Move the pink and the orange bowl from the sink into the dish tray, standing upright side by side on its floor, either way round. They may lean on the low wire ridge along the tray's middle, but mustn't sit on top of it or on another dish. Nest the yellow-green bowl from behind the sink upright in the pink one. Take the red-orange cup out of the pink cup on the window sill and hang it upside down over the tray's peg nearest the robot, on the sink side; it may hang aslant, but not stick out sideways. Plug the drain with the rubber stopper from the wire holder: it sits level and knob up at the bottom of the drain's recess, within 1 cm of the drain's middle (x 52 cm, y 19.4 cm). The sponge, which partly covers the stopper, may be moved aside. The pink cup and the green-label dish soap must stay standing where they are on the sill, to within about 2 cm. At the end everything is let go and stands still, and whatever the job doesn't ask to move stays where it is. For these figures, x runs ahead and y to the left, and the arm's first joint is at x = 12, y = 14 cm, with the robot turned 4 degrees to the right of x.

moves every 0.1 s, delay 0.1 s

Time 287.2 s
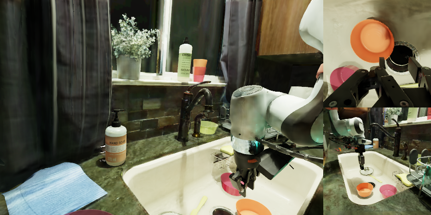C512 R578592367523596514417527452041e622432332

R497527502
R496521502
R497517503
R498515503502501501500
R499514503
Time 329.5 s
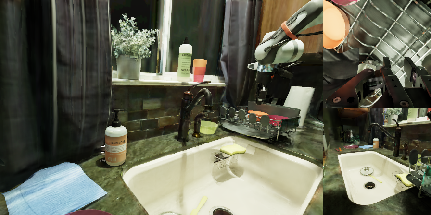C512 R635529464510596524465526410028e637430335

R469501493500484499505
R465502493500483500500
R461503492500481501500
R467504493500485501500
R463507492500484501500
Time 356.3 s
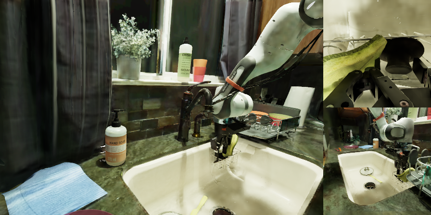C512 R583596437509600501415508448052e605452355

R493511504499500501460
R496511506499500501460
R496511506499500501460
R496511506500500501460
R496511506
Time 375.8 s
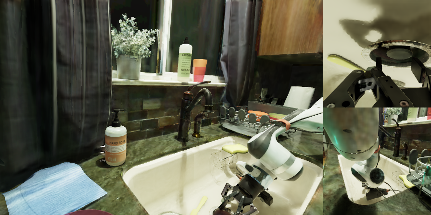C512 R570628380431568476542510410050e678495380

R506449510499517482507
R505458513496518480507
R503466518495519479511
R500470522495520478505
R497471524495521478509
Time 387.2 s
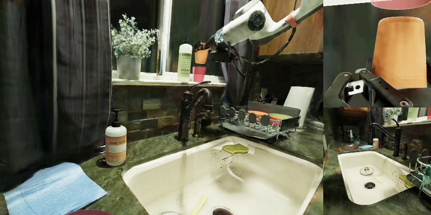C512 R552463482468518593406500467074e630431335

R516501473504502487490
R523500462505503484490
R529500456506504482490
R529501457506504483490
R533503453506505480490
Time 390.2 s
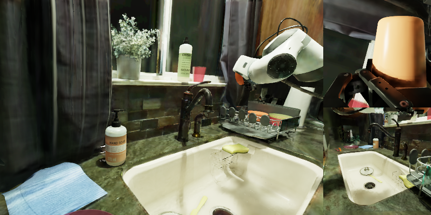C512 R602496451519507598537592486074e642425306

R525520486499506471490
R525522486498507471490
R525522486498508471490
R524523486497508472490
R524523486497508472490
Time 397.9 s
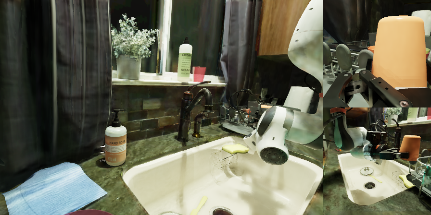C512 R630544438546487588589499454074e622439349

R501512506503500498490
R500511506502500498490
R500510506502500498490
R500510506503500498490
R500509506503500498490
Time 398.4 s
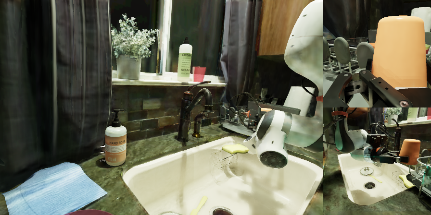C512 R631547438546487588588499453074e622442352

R500510506503500498490
R500511506503499498490
R499510506503499498490
R499507505503499498490
R499504505503500497490
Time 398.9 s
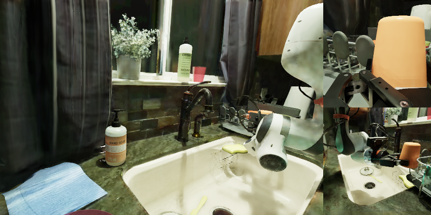C512 R632550439546487588588499453074e621444354

R498502505503500497490
R498501505503500498490
R499501504503500498490
R499502503
R499502502
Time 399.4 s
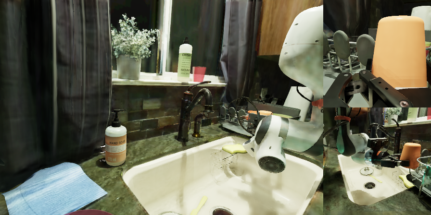C512 R631551439546485588589499454074e620445356

R500502501
hold
hold
hold
R500498499
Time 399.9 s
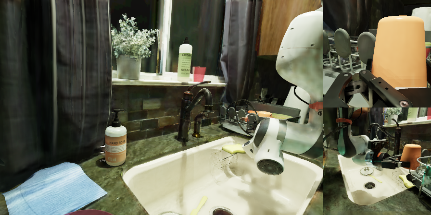C512 R631552440546484587589499454074e618447357

R500498499
R500498499
R500498499
R500498499
R500498499
R500498499
R500498499
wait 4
R501501498
R501501498
R501501498499500500515
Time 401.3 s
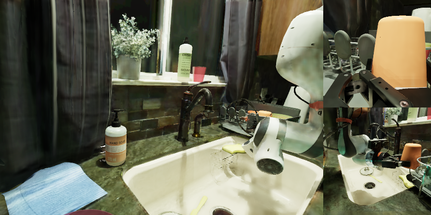C512 R631551440546483587589499454074e618447357

R500501499499500500515
R500500500499500500515
R500501500499500500508
hold
hold
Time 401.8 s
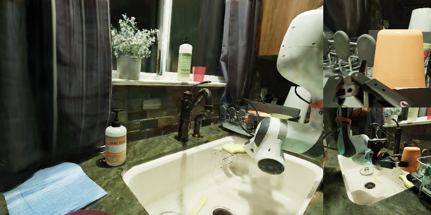C512 R631551440546483587589499454089e619446357

hold
hold
hold
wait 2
R494499491
R489499481
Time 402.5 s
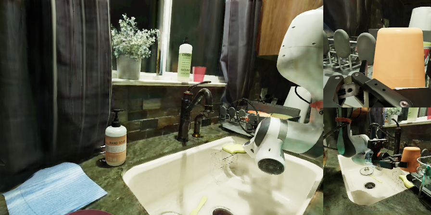C512 R631551439546484588589499454088e618446356

R485498471
R482496464
R481484462
R482473461503500499500
R485459466503500499500
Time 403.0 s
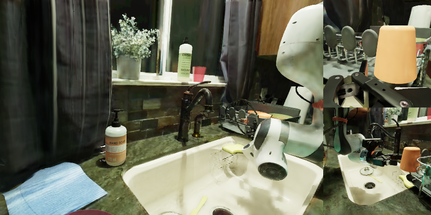C512 R625552430546487588589498454088e616444352

R489449470503500499500
R495457480503500499500
R499470487
R502485493
R503495496
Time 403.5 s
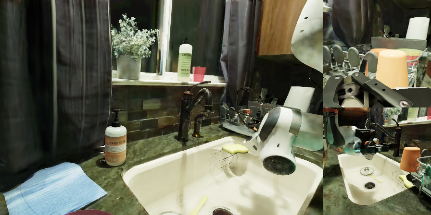C512 R621540422545484588589499455088e618436341

R502499497
hold
hold
hold
hold
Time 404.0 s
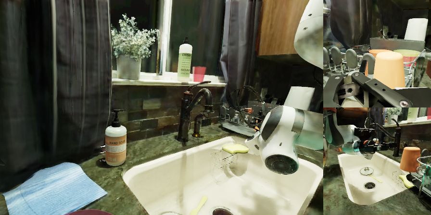C512 R622539421545484588589499454088e619435339

hold
hold
hold
hold
hold
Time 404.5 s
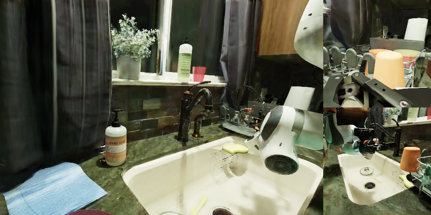C512 R622539421545484588589499454088e618435339

hold
hold
hold
hold
hold
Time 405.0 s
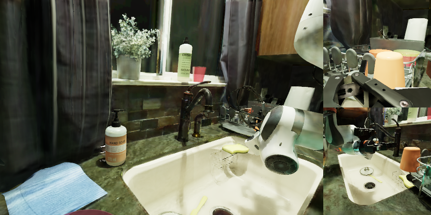C512 R622539421545484588589499454088e619435339

hold
hold
hold
hold
hold
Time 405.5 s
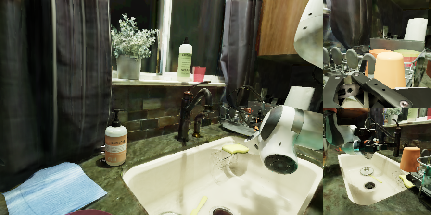C512 R621539421545484588589499454088e619435339

done
